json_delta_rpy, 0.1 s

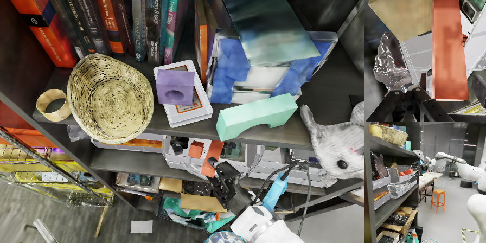R 635 -62 210, 28 90 -32, -31 -23 -92, 62. Camera 437 -122 858, 36 29 -89, 64 -77 0

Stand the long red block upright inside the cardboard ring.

{"arm": {"rotation": {"roll": 0.1, "pitch": -0.3, "yaw": 0.1}, "grip": 0.25}}
